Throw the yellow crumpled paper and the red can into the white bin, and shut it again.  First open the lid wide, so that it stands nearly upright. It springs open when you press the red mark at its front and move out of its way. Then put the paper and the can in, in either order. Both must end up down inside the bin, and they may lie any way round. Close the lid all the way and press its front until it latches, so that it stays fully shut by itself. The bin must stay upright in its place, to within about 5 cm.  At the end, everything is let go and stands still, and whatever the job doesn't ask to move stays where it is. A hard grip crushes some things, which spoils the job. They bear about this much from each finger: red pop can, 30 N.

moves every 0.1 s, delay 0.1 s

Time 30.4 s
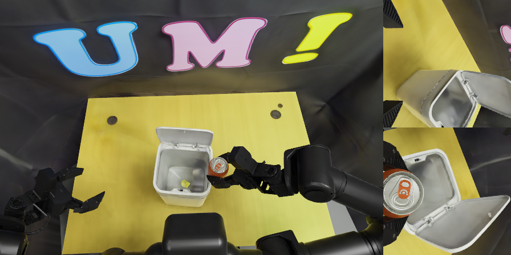C563 R514714320441574532548500588065e626673273 L424718308550567555574499433109e377711209

R446519514499504497500
R458537511498503498500
R468547511498503498500
R480550509498503498500
R486546507499503498500
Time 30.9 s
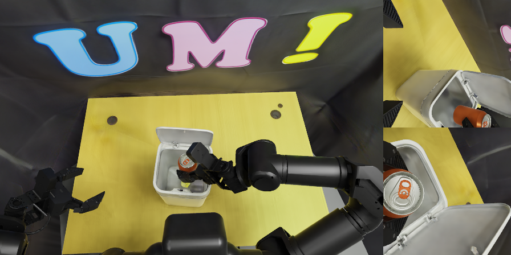C563 R493729327445576535555501584065e610661289 L424718308550567555574499433109e377711209

R493533505
R496522501
R498509502
R500504501
R500500502
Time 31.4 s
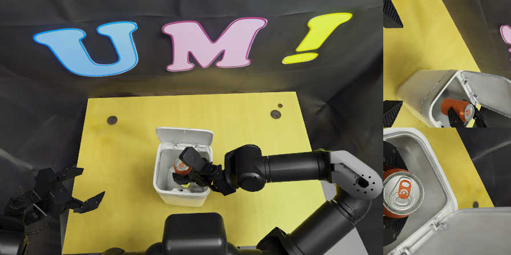C563 R490739327447577535556501583065e605663296 L424718308550567555574499433109e377711209

R500500502
R500500502
R500500502
hold
hold
hold
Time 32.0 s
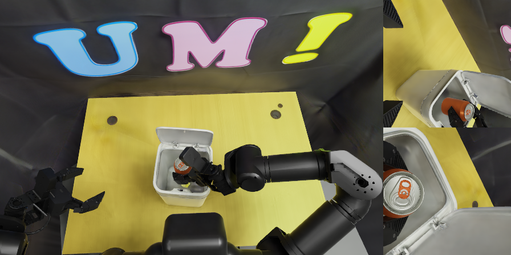C563 R490739328447577536556500583065e605663296 L424718308550567555574499433109e377711209

hold
R500499500500500500519
R500498500500500500519
R500490499500500500515
R500483497500500500506
R499461496500501501488
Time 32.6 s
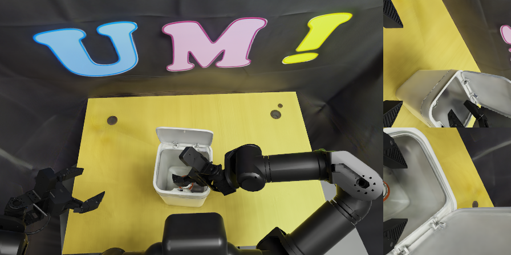C563 R491737327447577536556500583083e605661294 L424718308550567555574499433109e377711209

R500444495500501501488
R500431499502500501488
R502430500502500501488
R502429501502500501488
R502429500501500501488
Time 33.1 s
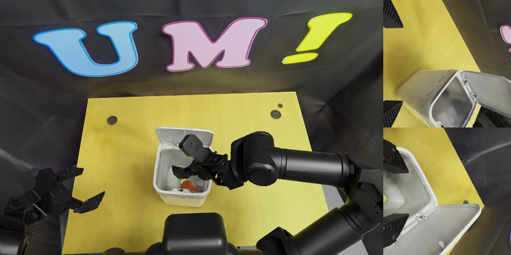C563 R493707326448577536556500583064e604651285 L424718308550567555574499433109e377711209

R502435511501500502488
R502441521501500502488
R504459538500501501488
R504471551501501501488
R505487558499501501488
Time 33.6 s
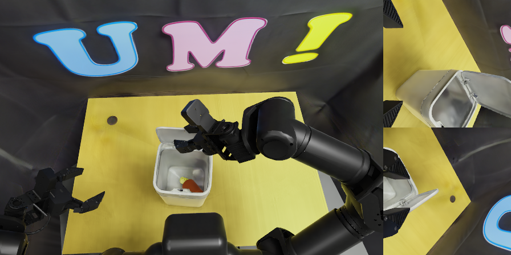C563 R495683341447576537556499583045e597646285 L424718308550567555574499433109e377711209

R504494558499500501488
R503505546499500500488
R501511533499500501488
R499523514499500501488
R499534501499500500488
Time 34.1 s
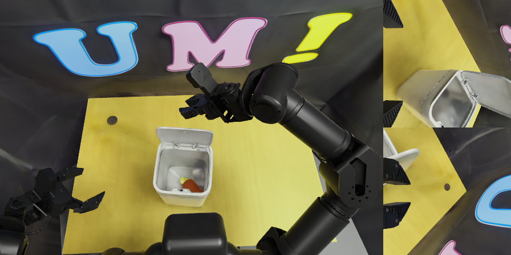C563 R496686362447576538557499582026e592650293 L424718308550567555574499433109e377711209

R498531479498499500488
R497522464498499501488
R495512452499499501490
R495508444500500500492
R495513443500499500494
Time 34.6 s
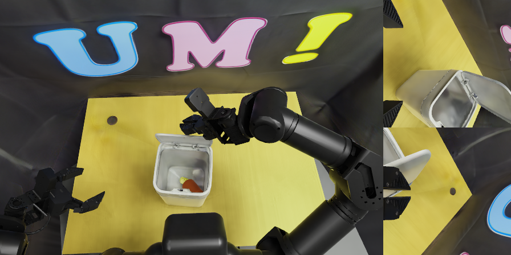C563 R494697345447576537557500582007e600654291 L424718308550567555574499433109e377711209

R496519446500499500495
R497528451
R497534453
R498541459
R498545463
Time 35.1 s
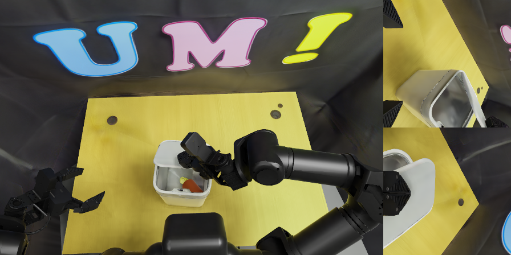C563 R492711322447575538557499582000e607655287 L424718308550567555574499433109e377711209

R499546472
R500543479
R501534487
R501526491
R501520495
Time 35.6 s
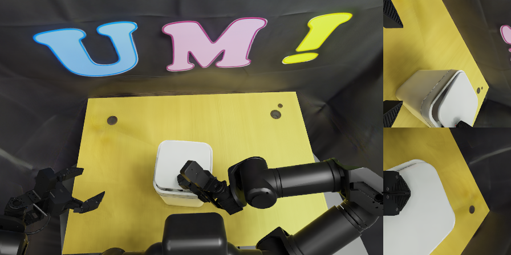C563 R492729313446576537557499582000e608660290 L424718308550567555574499433109e377711209

R501519495
R501517496
R501516496
R501511497
R502508497
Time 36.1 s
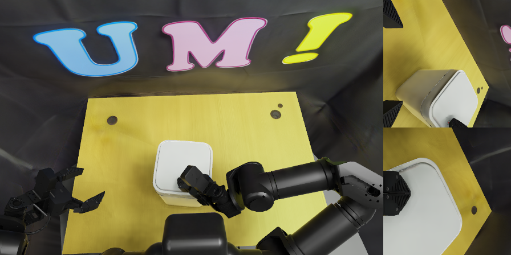C563 R491734313446575538557499582000e608662293 L424718308550567555574499433109e377711209

R503508496498499498500
R503508496498499498500
R504508496498500498500
R504508496
R504508496
R504508496498500498500
R504500496498500498500
R504492496498500498500
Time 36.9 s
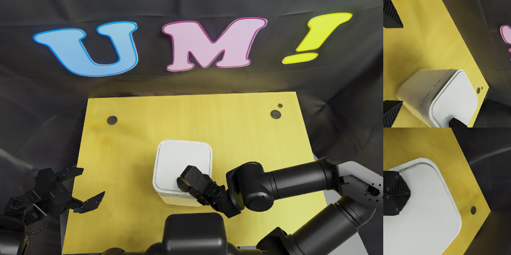C563 R492734313446575538557499582000e609662291 L424718308550567555574499433109e377711209

R509478498498499499540
R513465501499500500540
R527465504501501501540
R539473502501500501540
R540480501500501502540
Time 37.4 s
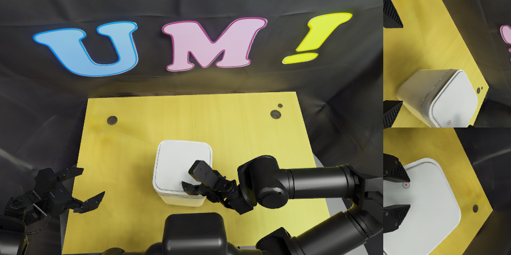C563 R504723313448577536555499583050e617663282 L424718308550567555574499433109e377711209

R535483501500501502540
R524489500500501501540
R514492500500501501531
R506496498499500501518
R501497498499500501508
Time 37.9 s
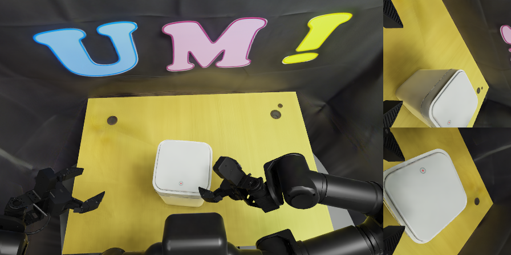C563 R515719314447577537556499583107e626671273 L424718308550567555574499433109e377711209

R499498498
R499498498
R499498498
R499498498
hold
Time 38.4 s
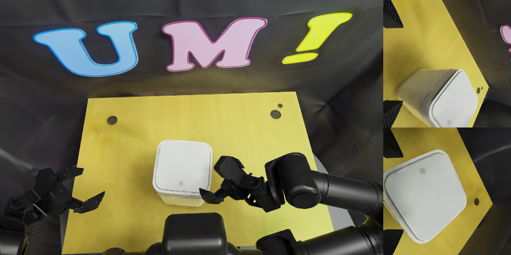C563 R515718313447577536556500583108e627672273 L424718308550567555574499433109e377711209

hold
hold
hold
hold
hold
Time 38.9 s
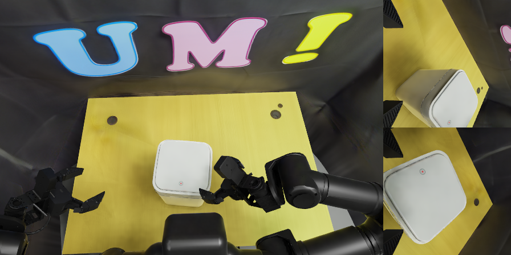C563 R515718313447577536556500583108e627671273 L424718308550567555574499433109e377711209

hold
hold
hold
hold
hold
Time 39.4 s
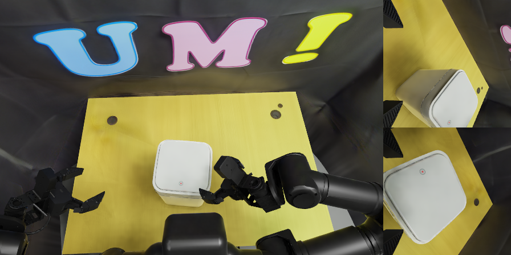C563 R515718313447577536556500583108e627671273 L424718308550567555574499433109e377711209

hold
hold
hold
hold
hold
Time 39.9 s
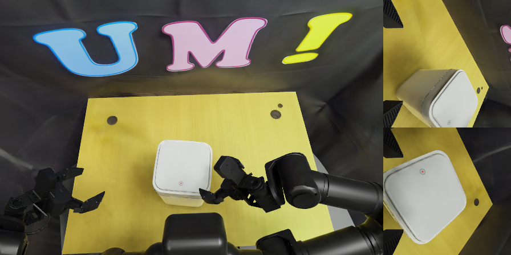C563 R515718313447577536556500583108e627671273 L424718308550567555574499433109e377711209

done
